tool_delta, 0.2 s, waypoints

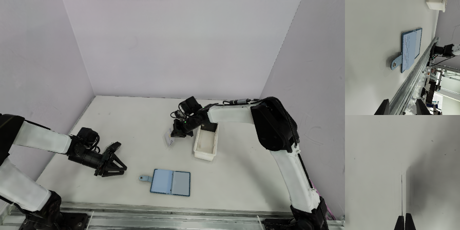R 12 610 570, -60 78 20, 80 55 23, 0. L -189 599 368, 88 47 -8, 47 -88 -4, 30. Camera 664, 1 65 76, 100 -2 0

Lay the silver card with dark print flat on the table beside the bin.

R501481515509505512499 L500500500500500500499
